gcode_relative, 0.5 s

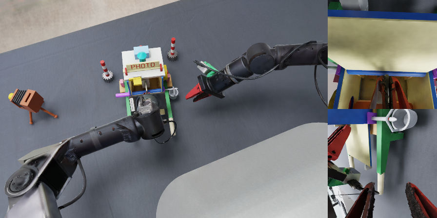R 433 -139 124, 14 69 -71, -17 -69 -71, 32. L 519 -13 99, 68 -19 -71, 27 96 0, 3. Camera 169 79 783, 37 -16 -91, -40 -92 0

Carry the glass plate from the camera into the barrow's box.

T1 G91 G1 X0.0 Y0.0 Z0.0 A0.0 B0.0 C0.0 S32.4
T2 G91 G1 X9.0 Y-3.0 Z0.1 A0.0 B0.0 C0.0 S0.0
